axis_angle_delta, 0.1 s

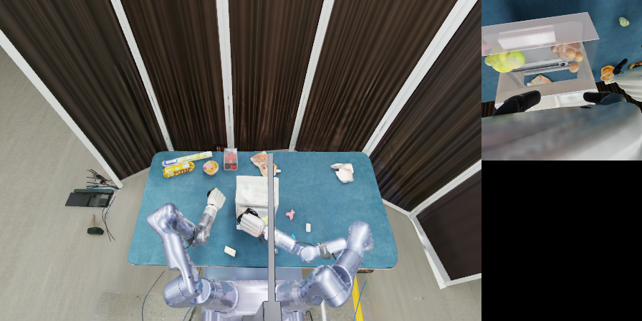R 330 16 262, 65 2 -76, 13 98 14, 53, tips -4 89 122, -14 132 140, -22 85 85, -38 77 76, -54 79 68. L 447 207 138, 18 35 -92, 85 -52 -3, 47, tips -5 88 121, 8 127 142, 19 82 84, 31 76 70, 49 80 63. Camera -117 45 1411, 54 1 -84, 0 -100 -1

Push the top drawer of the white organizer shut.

right position: -2.9 1.0 -1.8; rotation: 0.43 -0.79 0.44 5.7; gripper: 5.3; thumb: 0.0 0.0 -0.1; index: 0.0 -0.1 0.0
left position: 0.7 0.9 -2.6; rotation: 0.00 -0.68 0.73 1.4; gripper: 4.4
